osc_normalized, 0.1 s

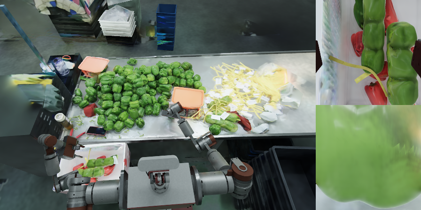R 644 -144 53, 42 -11 -90, -30 -95 -2, 64. L 335 572 139, 1 -44 -90, -100 0 -1, 72. Camera -134 -2 1368, 57 -2 -82, -7 -100 -3

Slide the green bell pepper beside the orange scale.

[-0.009, -0.010, 0.001, 0.000, 0.000, 0.000, 0.43, 0.000, 0.000, 0.000, 0.000, 0.000, 0.000, -0.69]
